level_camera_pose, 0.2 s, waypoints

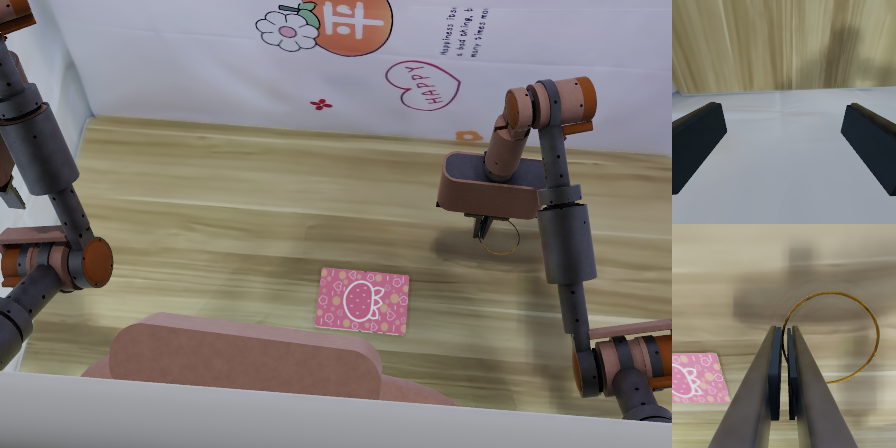R 214 1087 607, -1 100 0, 99 1 -12, 3. L -407 920 596, -2 100 -1, -12 -1 -99, 78. Camera 1170, 0 87 49, 100 0 0
R554772402499600500599501488003 L398730399498600499488499401078

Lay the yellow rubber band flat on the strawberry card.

R552772401500600500599500487001
